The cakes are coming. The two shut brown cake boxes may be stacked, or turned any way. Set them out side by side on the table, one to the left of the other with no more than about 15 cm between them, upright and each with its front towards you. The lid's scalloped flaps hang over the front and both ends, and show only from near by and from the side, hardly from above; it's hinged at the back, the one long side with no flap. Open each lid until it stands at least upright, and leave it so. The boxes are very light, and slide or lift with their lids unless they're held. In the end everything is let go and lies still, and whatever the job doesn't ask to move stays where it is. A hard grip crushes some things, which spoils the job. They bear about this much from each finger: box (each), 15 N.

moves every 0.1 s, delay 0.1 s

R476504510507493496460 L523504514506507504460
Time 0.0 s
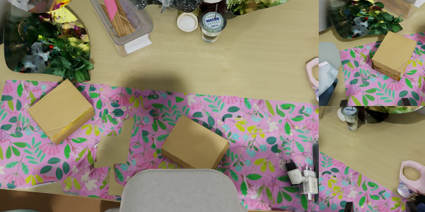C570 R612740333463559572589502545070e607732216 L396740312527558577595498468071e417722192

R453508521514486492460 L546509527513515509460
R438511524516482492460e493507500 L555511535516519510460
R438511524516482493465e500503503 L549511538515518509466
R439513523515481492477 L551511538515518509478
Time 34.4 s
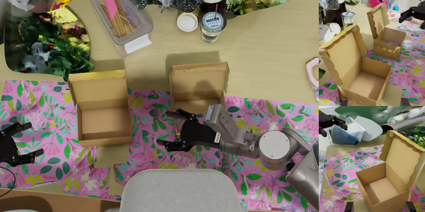C570 R503758334407526527530509595069e621740258 L428758327586526544547492412069e380676250

hold
hold
hold
hold
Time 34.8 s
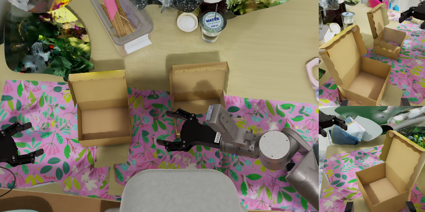C570 R503758334407526527531509595069e621740258 L428758327586526544547492412069e380676250

hold
hold
hold
hold
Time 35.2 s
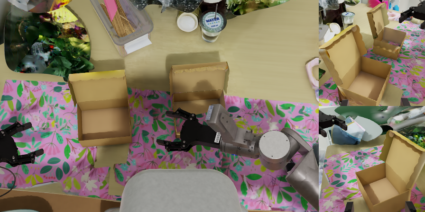C570 R503758334407526527531509595069e621740258 L428758327586526544547492412069e380676250

done
